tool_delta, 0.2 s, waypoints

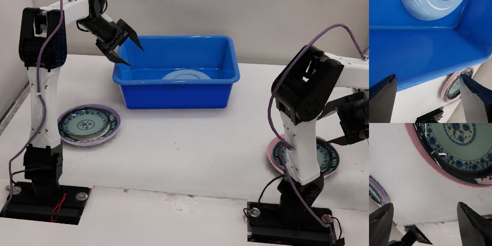R 365 740 952, -28 78 56, 33 63 -70, 59. L -160 709 1283, 55 76 36, 67 -65 35, 61. Camera 891, 0 60 80, 100 0 0

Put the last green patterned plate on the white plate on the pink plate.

done
